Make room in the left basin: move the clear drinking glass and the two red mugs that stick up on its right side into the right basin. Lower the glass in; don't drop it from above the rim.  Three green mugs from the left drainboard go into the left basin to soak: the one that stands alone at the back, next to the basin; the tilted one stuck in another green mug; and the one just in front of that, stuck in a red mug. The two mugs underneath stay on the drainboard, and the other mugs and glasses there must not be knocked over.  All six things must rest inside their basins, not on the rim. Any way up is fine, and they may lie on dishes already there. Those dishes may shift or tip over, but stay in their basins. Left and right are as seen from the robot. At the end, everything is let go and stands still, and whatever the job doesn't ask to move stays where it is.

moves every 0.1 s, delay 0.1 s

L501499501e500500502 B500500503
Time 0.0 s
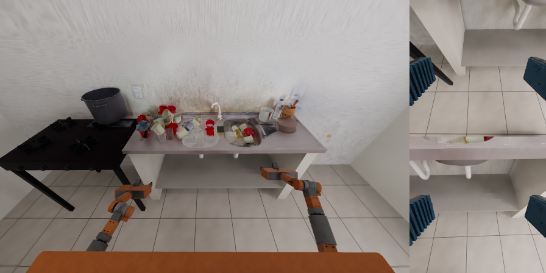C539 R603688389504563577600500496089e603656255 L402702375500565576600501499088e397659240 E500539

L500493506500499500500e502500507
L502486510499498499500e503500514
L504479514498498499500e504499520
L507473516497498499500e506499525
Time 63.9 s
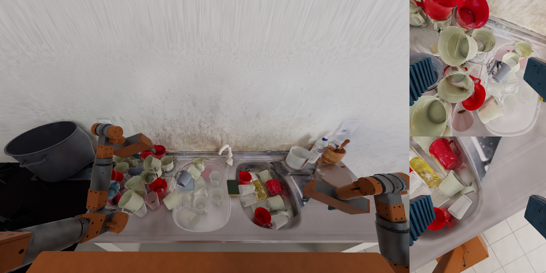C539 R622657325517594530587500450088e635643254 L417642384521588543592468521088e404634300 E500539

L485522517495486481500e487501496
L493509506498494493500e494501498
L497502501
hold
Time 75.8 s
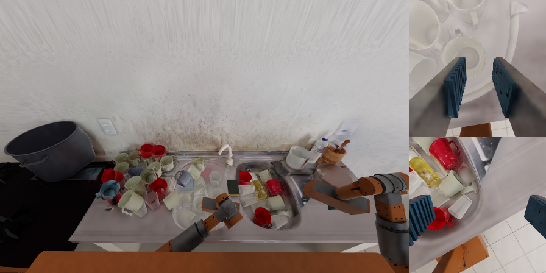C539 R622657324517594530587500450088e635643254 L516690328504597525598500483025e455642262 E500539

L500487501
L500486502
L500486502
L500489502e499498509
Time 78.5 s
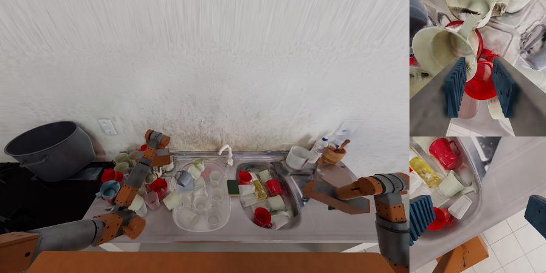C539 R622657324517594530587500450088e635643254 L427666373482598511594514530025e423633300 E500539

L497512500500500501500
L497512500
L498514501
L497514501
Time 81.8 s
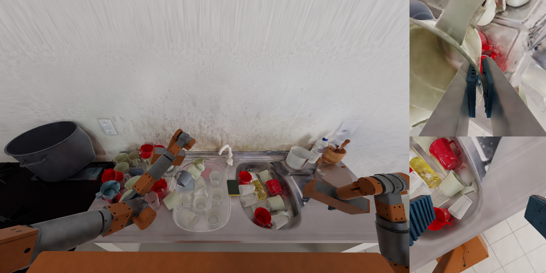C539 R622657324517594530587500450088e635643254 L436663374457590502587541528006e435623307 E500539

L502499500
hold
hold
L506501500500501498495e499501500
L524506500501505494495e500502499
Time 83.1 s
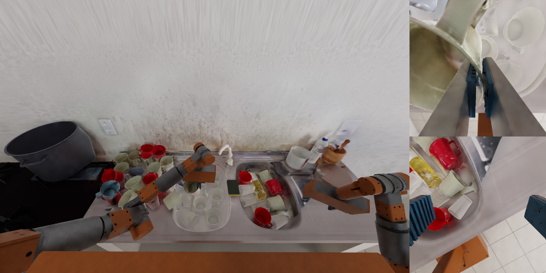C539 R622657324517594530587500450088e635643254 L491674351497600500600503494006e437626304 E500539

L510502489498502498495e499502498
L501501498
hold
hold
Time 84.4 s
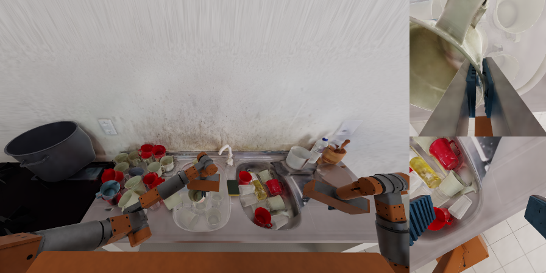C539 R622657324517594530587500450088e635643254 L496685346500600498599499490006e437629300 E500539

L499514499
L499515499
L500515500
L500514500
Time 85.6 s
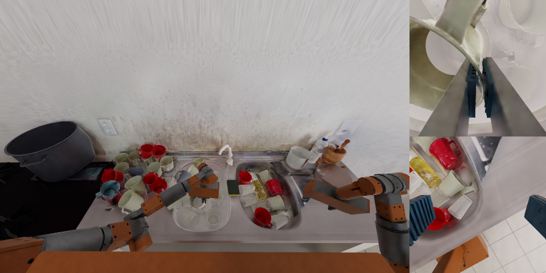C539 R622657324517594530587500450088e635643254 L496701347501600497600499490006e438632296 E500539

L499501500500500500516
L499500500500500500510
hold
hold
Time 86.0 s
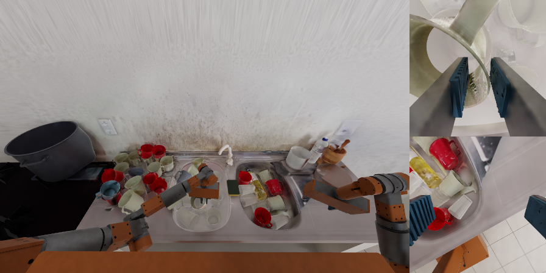C539 R622657324517594530587500450088e635643254 L496702346501600497600499490021e438632296 E500539

hold
L500494500
L500488500
L501486501
L501486501
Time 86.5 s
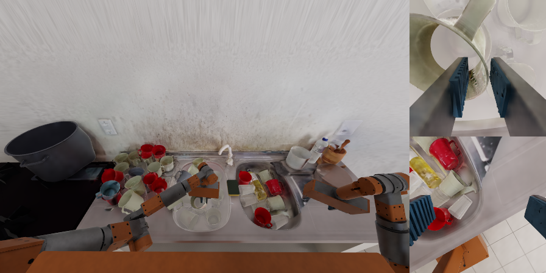C539 R622657324517594530587500450088e635643254 L496699346500600497599499490021e438632296 E500539

L500486501
L500486501
L500486501
L500486500502501500505
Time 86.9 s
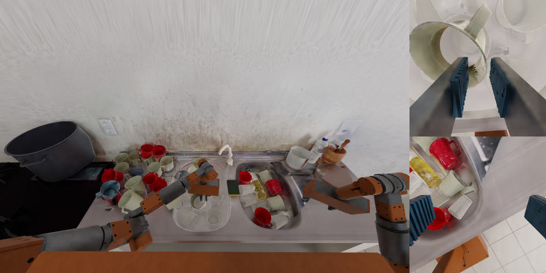C539 R622657324517594530587500450088e635643254 L496693346500600497599500490021e438631297 E500539

L501486500502502500505
L501486501502502500500
L500486500502502500500
L500488500502502500500
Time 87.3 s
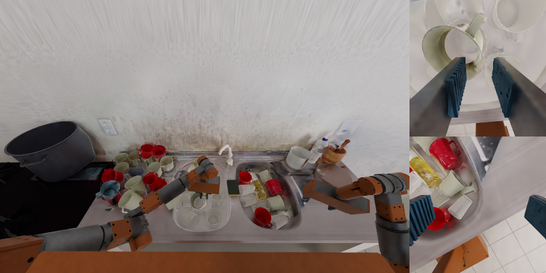C539 R622657324517594530587500450088e635643254 L496687346501600500599499488025e438631297 E500539

L500494500
hold
hold
hold
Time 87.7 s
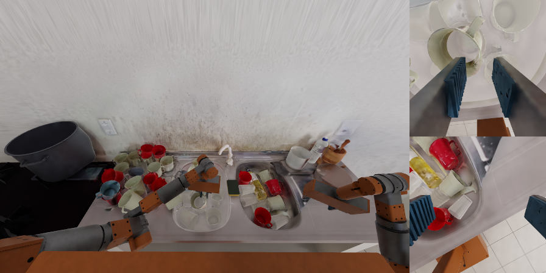C539 R622657324517594530587500450088e635643254 L496684346501600501599499486025e436631298 E500539

L495502507501502499500e493500503
L480506524505506499500e476500510
L459510546509510499500e455497519
L440509563512514500500e437492524
L426501571514516501500e428485525
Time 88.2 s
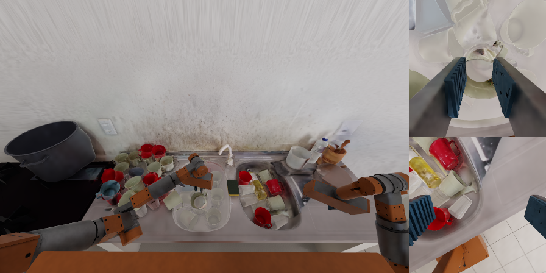C539 R622657324517594530587500450088e635643254 L485687360504599510596499474025e424630303 E500539

L416492575516517502500e421477523
L413483571516516503500e422471518
L419478560514513504500e432470512
L435478545511509504500e448473507
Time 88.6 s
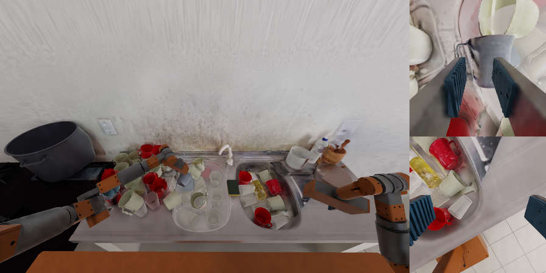C539 R622657324517594530587500450088e635643254 L452683390507595531587509451025e394621311 E500539

L458485526507506503500e467482503
L483493510503502501500e487493501
L496498502
hold
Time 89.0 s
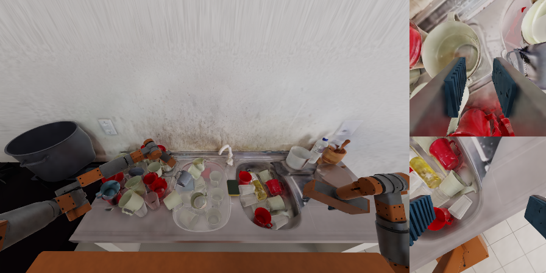C539 R622657324517594530587500450088e635643254 L438678400507592539583516446025e381614313 E500539

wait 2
L501506502499500500500
L502511505
L502513506499500501500e517511497
L501512506e518513496
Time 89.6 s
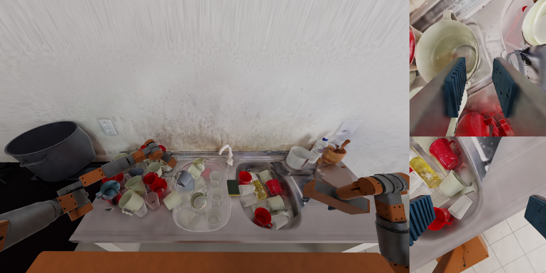C539 R622657324517594530587500450088e635643254 L439681401507592538583516446025e383615313 E500539

L504513504
L503513504
L501513505499501500500
L501513505
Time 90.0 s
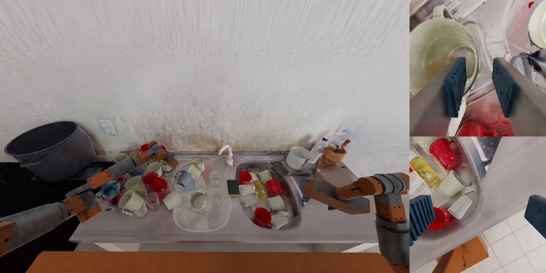C539 R622657324517594530587500450088e635643254 L439686403507593537582516446025e388618313 E500539

L501513505e513507498
L501510504e512508497
L502509502
L501505501500500500474
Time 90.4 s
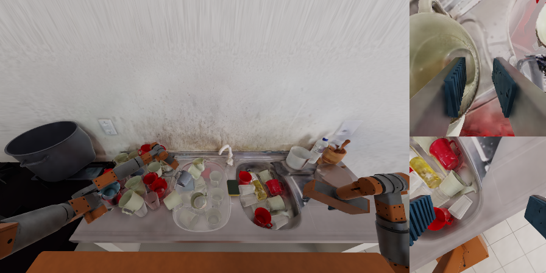C539 R622657324517594530587500450088e635643254 L440691405507593537582516445025e392620312 E500539

L500501500500500501474
L500500500500500500484
L500500500500500500494
L499500500500500500494
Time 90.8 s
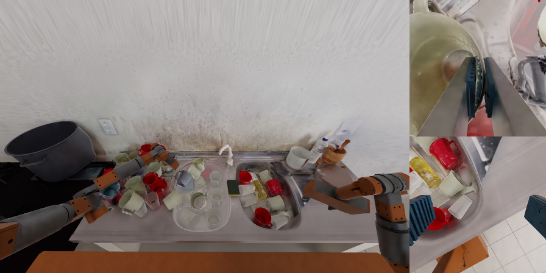C539 R622657324517594530587500450088e635643254 L440691406506593537582516445006e393620312 E500539

L500500500500500500494
L504497499
L510493498
L511491497
L510490497
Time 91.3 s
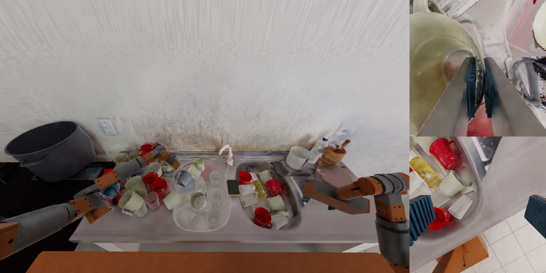C539 R622657324517594530587500450088e635643254 L442690405506593536582516445006e394620313 E500539

L509491497
L508489497
L507488497
L507488497
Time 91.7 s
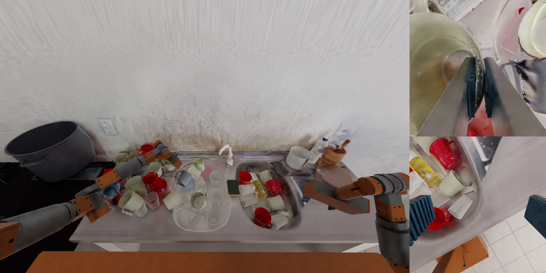C539 R622657324517594530587500450088e635643254 L445686403506593536582516445006e395620313 E500539

L507488497e504503499
L505488497e504503499
L504487496
L503487496
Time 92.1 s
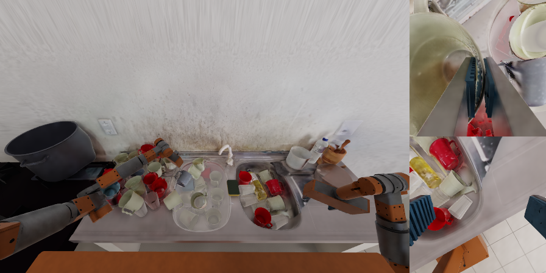C539 R622657324517594530587500450088e635643254 L448680402506593536582516445006e396620313 E500539

L503487497
L503486497
L502486497
L502486497
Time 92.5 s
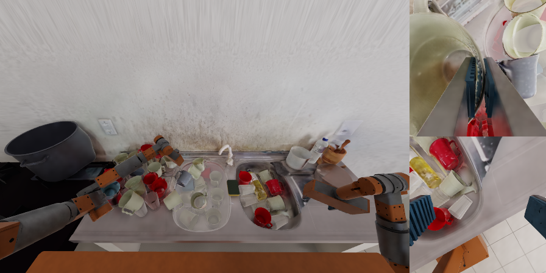C539 R622657324517594530587500450088e635643254 L450675400506593536582516445006e396619314 E500539

L502487497
L502487497
L502487497
L502486497
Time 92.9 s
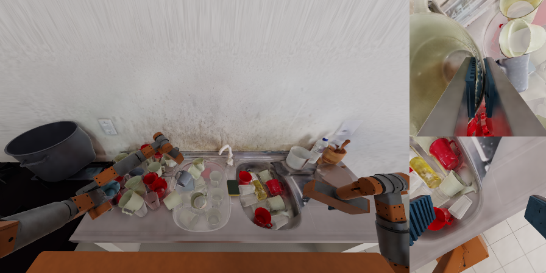C539 R622657324517594530587500450088e635643254 L450669399506593536582516445006e395618315 E500539

L502486497
L502486497
L501486498
L502486498
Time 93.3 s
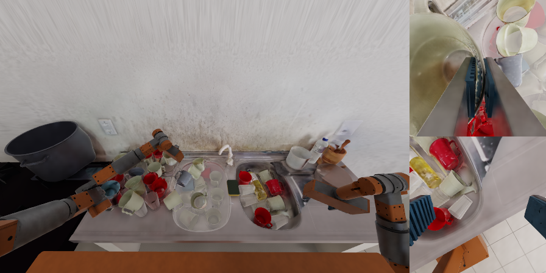C539 R622657324517594530587500450088e635643254 L451663397506593536582516445006e395616316 E500539

L501492499
L500498499
hold
hold
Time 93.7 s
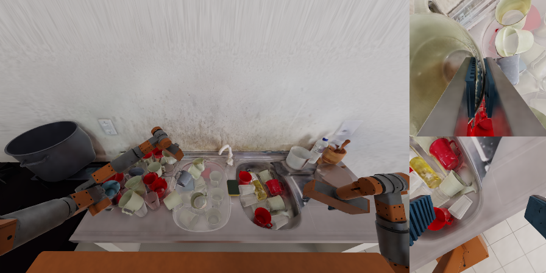C539 R622657324517594530587500450088e635643254 L452660397506593537582516445006e395616316 E500539

hold
L505503498e504503498
L520512491502501501494e513511494
L541521481503503501494e525521488
L560526470504505500494e536528481
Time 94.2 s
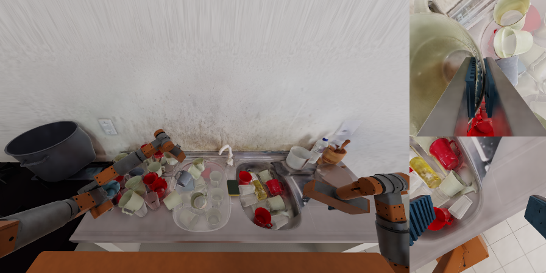C539 R622657324517594530587500450088e635643254 L456663395505592539581518445006e399619314 E500539

L575524461506506498494e544533474
L582518454507506497494e548533468
L588509449508506495494e552530463
L587498448508505492494e550526461
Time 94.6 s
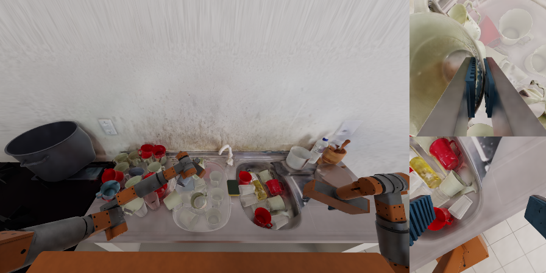C539 R622657324517594530587500450088e635643254 L488672378511587548577522441006e417631303 E500539

L579488450507504490494e546520462
L566482457507503491494e539514466
L548484467505502493494e529509474
L529488480503501495494e518504484
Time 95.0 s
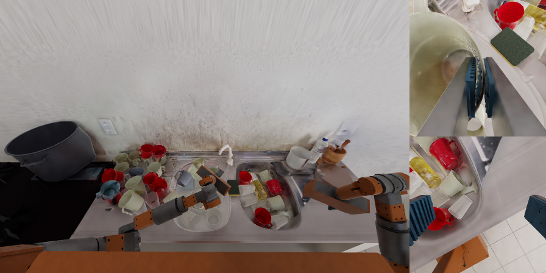C539 R622657324517594530587500450088e635643254 L518666360524579556577520439006e434639289 E500539

L511495492e507502494
L502499498
hold
hold
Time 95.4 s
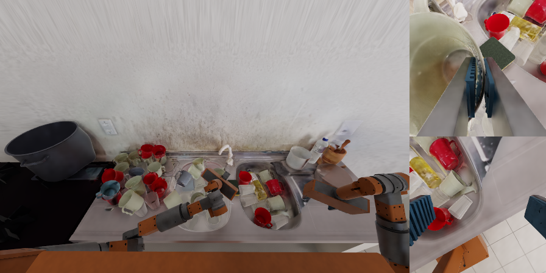C539 R622657324517594530587500450088e635643254 L523664356527577558577518439006e438640285 E500539

hold
L500506500
L500512500
L499515500e508509479
L499515500e512510473
L501516498
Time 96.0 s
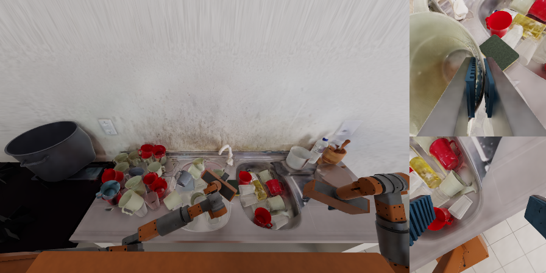C539 R622657324517594530587500450088e635643254 L523668357527577558577519439006e439642281 E500539

L500510499
L500510500e510505482
L500513500e512506478
L501516497
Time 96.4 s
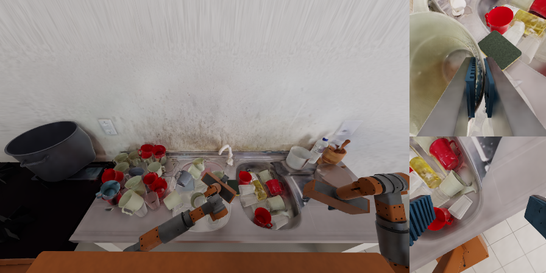C539 R622657324517594530587500450088e635643254 L523673357527577558577518439006e441644274 E500539

L499515499
L500514500
L500510500e508502487
L499510500e509502485
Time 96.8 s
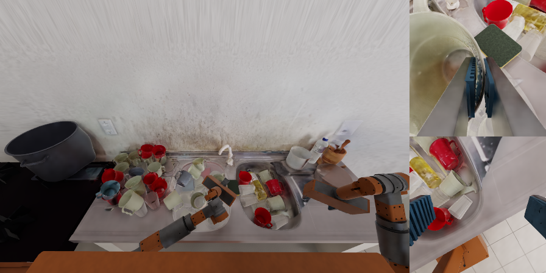C539 R622657324517594530587500450088e635643254 L523678357527577558577518439006e442645271 E500539

L500514499
L500515499499500500494
L500514500
L499514500
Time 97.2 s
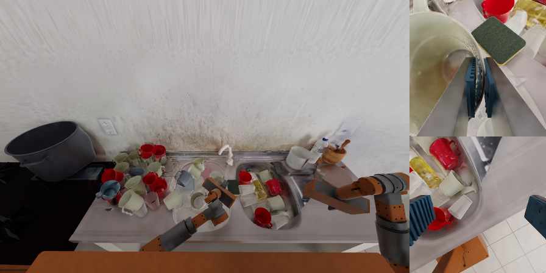C539 R622657324517594530587500450088e635643254 L524683356528577557577518439006e444646267 E500539

L499514500e503502491
L500514500e504502491
L501515499
L499515499
